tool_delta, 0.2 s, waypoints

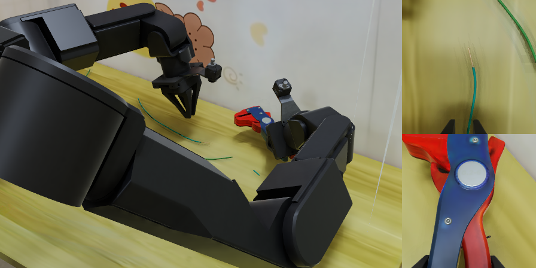R 154 682 947, -26 68 68, 92 -4 39, 37. L -26 671 1039, 25 95 -18, -55 -1 -83, 12. Camera 736, 0 57 82, 100 0 0

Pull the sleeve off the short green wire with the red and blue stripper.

R480516517507496499463 L499500500500500500501
